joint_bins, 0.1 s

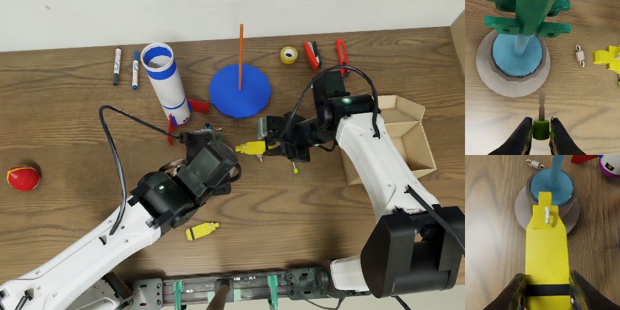R joints 3 93 71 -59 -42 -85, 310 -122 172, 7 67 -74, 100 -2 8, 29. L joints -51 81 64 -42 -12 -48, 256 5 178, 48 -23 -84, -3 -97 24, 10. Camera 54 -25 835, 34 -2 -94, -7 -100 0

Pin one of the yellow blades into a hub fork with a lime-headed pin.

130 131 132 128 128 131 0 130 129 127 130 129 131 0
